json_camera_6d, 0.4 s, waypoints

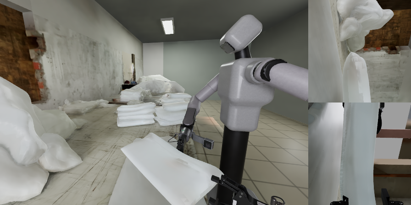R 103 212 530, -40 18 -90, 0 -98 -20, 46. L 172 251 354, -81 -11 58, 0 -98 -19, 70. Camera 426, 0 -98 -20
{"right": {"position": [0.103, 0.212, 0.530], "rotation": [0.918, 0.080, -0.388, 0.000, -0.980, -0.201], "gripper": 0.046}, "left": {"position": [0.172, 0.251, 0.354], "rotation": [-0.591, 0.158, -0.791, -0.002, -0.981, -0.194], "gripper": 0.070}}

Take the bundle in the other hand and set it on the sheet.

{"right": {"position": [0.103, 0.212, 0.530], "rotation": [0.918, 0.079, -0.388, -0.001, -0.980, -0.201], "gripper": 0.032}, "left": {"position": [0.153, 0.248, 0.369], "rotation": [-0.596, 0.160, -0.787, 0.005, -0.979, -0.203], "gripper": 0.070}}
